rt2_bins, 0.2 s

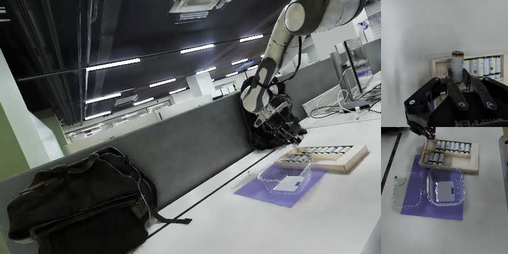R 620 -279 68, -37 -19 -91, -93 14 35, 22. Camera 70 572 362, 85 -52 -5, -50 -79 -37

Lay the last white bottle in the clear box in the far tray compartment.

0 128 128 128 128 128 128 255
